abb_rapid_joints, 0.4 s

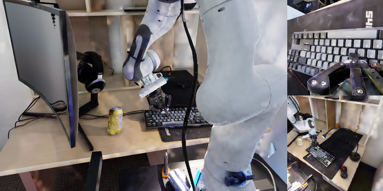R joints 20 30 -4 -122 -21 118 37, 422 48 47, -39 -48 -79, -1 86 -51, 0. Camera -343 291 579, 87 -14 -47, -16 -99 0
MoveAbsJ [20.4,30.0,-3.7,-121.5,-20.9,117.7,36.7], vmax, fine, tool0;
g_MoveTo 0.2;

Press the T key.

MoveAbsJ [17.5,26.4,-5.1,-124.4,-21.3,117.5,33.4], vmax, fine, tool0;
